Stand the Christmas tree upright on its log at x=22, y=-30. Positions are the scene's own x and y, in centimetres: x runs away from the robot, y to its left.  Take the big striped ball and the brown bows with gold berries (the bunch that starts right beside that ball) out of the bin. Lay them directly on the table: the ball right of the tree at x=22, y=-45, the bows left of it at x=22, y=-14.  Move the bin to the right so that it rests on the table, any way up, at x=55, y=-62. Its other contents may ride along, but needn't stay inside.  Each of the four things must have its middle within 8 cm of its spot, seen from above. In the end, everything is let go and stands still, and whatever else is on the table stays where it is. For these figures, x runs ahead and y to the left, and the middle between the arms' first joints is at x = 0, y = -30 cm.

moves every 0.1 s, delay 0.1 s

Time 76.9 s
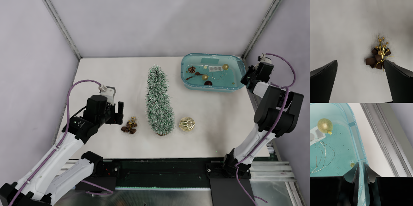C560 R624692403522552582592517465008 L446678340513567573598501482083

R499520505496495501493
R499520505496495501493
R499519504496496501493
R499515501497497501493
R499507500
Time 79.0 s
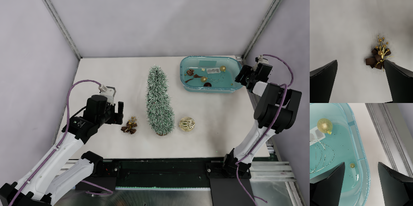C560 R623696405517554582594518469083 L446678340513567573598501482083

R500501498
R500501498
R500501498
R500501498
R499501498
R499501498
R499487495
R498474492
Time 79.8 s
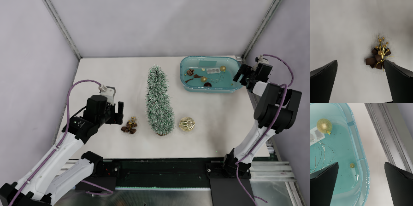C560 R624697405517555582593518469084 L446678340513567573598501482083

R494457483500499498500
R491439476502499496500
R489436470504498493500
R485449463503497491500
R484474461499496491500
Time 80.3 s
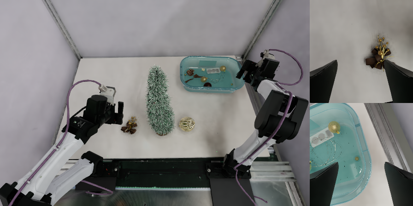C560 R621677398519550584594516469084 L446678340513567573598501482083

R483491460495496492500
R485494464495496492500
R485491468496496492500
R486487473498495492500
R488488479499496493500
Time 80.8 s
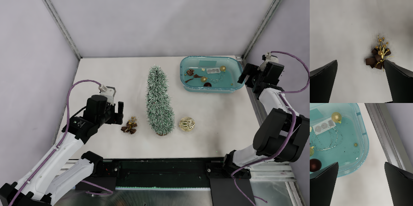C560 R617672385522551584595508470084 L446678340513567573598501482083

R490493482498496494500
R491499484497497495500
R491500486497497496500
R492500487497497496500
R492499488498497496500
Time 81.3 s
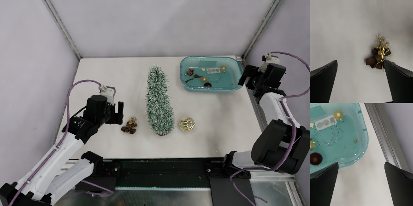C560 R615669380522550584596505472084 L446678340513567573598501482083

R492498489498497496500
R492499489498497496500
R493500492498497496500
R495502494498497497500
R495504495498497498500
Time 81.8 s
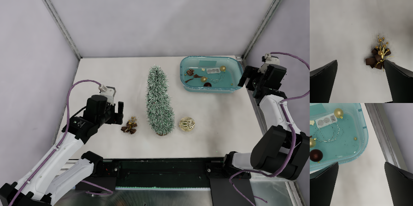C560 R614667378523549584596502472084 L446678340513567573598501482083

R496504496498497498500
R496504496498497498500
R496504497499497498500
R496503497
R497501498
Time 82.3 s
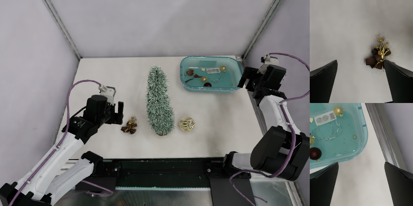C560 R614669377523551583596501473084 L446678340513567573598501482083

R498498500
R498497502
R498499502
R499499502
hold
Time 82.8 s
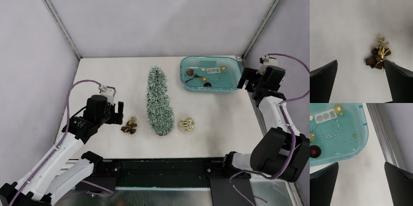C560 R613668377522550584597500475084 L446678340513567573598501482083

hold
hold
hold
hold
hold
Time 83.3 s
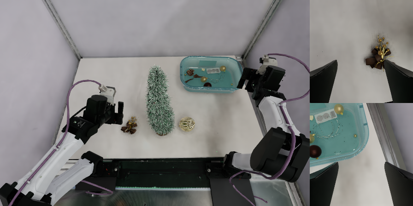C560 R613668377522550584597500475084 L446678340513567573598501482083

hold
hold
hold
hold
hold
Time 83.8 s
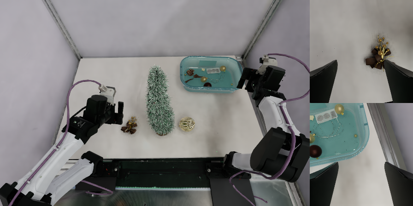C560 R613668377522550584597500475084 L446678340513567573598501482083

hold
hold
hold
hold
hold
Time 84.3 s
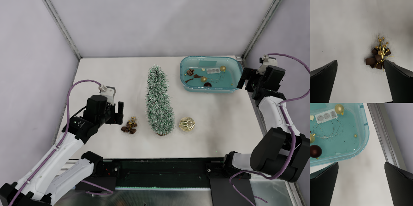C560 R613668377522550584597500475084 L446678340513567573598501482083

done
